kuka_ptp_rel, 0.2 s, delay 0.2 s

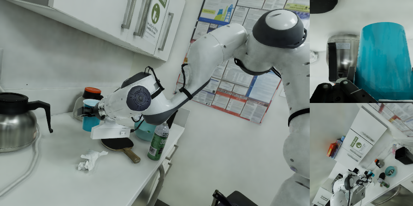R joints -22 36 53 -120 -128 131 125, 658 267 145, 85 -6 -52, 7 100 0, 80. Camera 48 544 411, 69 -69 -22, -63 -72 29

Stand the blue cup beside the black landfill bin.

PTP_REL {A1 -0.22, A2 0.07, A3 0.20, A4 -0.08, A5 -0.08, A6 -0.09, A7 -0.05}
GRIP(80.0)
